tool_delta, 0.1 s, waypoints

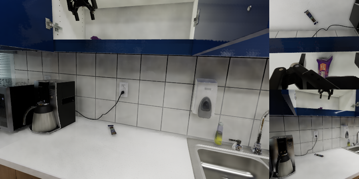R -266 -226 723, 11 93 36, -96 0 28, 87. Camera 498, 1 16 99, 100 -6 0

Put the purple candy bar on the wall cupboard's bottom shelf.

R501501499499501499499
